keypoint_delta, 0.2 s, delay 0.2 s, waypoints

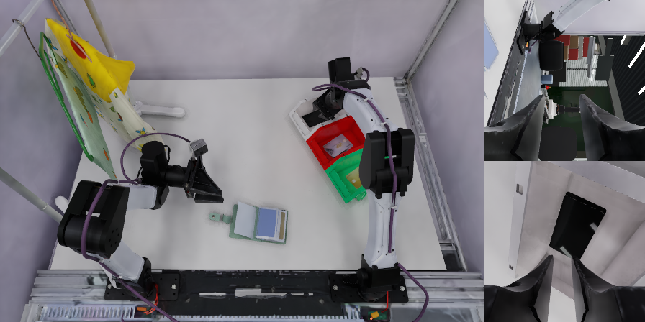R 230 909 680, 1 86 51, 63 39 -67, 21. L -86 810 343, 99 1 -14, 1 -100 0, 39. Camera 972, -3 88 48, 100 3 0

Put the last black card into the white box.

R501480496495497505501501499 L500500499500496502500505503
